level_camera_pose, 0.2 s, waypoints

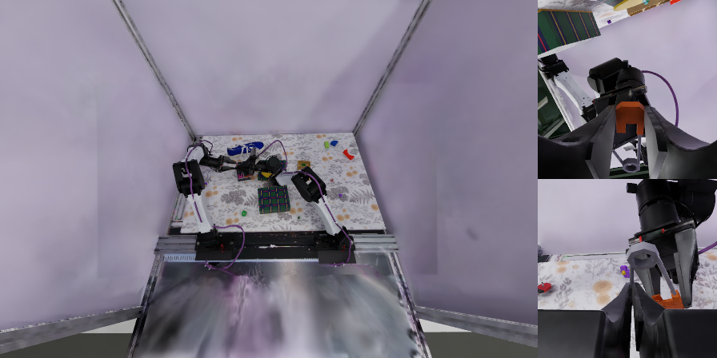R -184 785 531, -97 -24 1, 0 4 100, 2. L -213 825 570, 87 48 7, 11 -34 93, 24. Camera 958, -2 86 50, 100 2 0
R454696383403476501500504600002 L447706393587548507511466593024

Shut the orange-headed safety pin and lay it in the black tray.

R454696383402480502502501600000 L447706393587548507511466593000
